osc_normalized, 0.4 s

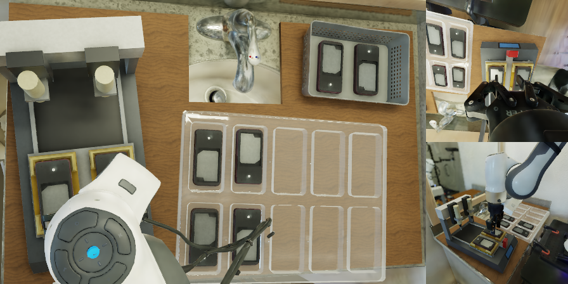R 375 245 144, 1 1 -100, -19 98 0, 56. Camera 435 236 868, 8 -23 -97, 6 -97 23

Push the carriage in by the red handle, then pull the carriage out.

[-0.197, 0.054, -0.076, 0.000, 0.000, 0.000, -0.28]
